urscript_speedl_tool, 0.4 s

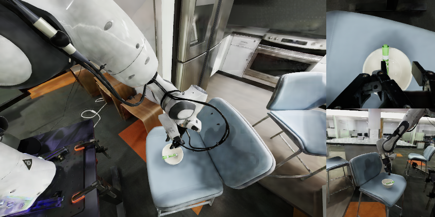R 29 594 319, -33 93 -17, -43 2 90, 46. Camera 773, -1 71 71, 100 1 0

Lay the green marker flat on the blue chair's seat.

speedl(in_tool([-0.051, -0.018, 0.038, -0.01, 0.06, 0.01]), a=5)
rq_move(122)
